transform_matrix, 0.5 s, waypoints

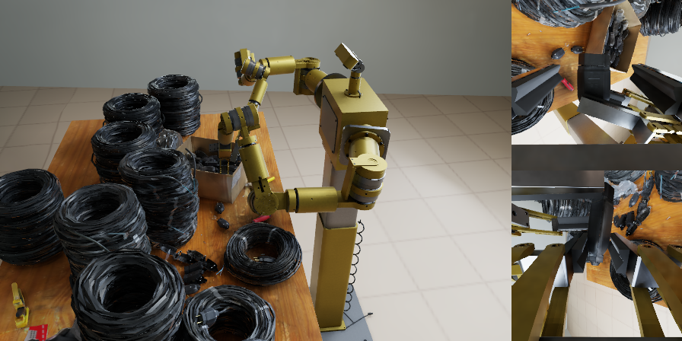R 425 148 408, 40 69 -61, -3 -65 -76, 26. L 462 137 410, 2 -65 -76, -6 -76 65, 89. Camera 492 1559 1326, -9 -82 -56, -99 11 0
right matrix: 0.918 -0.026 0.396 0.425 -0.315 -0.655 0.687 0.148 0.241 -0.755 -0.609 0.408; gripper: 0.026
left matrix: 0.998 -0.060 0.022 0.462 -0.031 -0.758 -0.652 0.137 0.056 0.650 -0.758 0.410; gripper: 0.089

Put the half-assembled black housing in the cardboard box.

right matrix: 0.898 -0.111 0.426 0.480 -0.348 -0.771 0.533 0.009 0.269 -0.627 -0.731 0.327; gripper: 0.000
left gripper: 0.091
